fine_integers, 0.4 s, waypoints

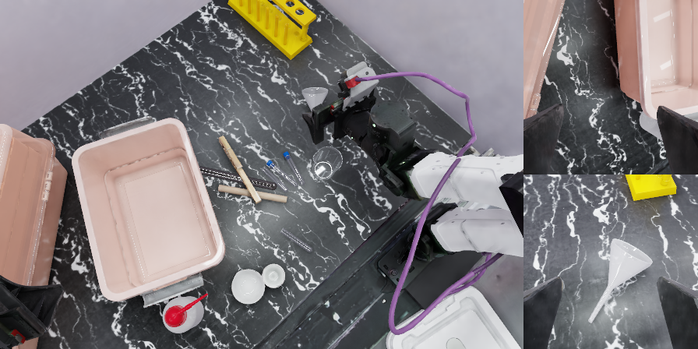R 345 -344 86, 95 -14 -28, -16 -99 -2, 91. L 366 269 211, 51 -52 -68, -40 -85 35, 91. Camera 152 6 776, 23 -20 -95, -66 -76 1
34507,-34360,8650,24480,-2136,18360,9104,36609,26900,21139,24851,-3715,8724,9140

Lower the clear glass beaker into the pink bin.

34038,-33624,10579,24986,-1779,17915,9104,36609,26900,21139,24851,-3715,8724,9140
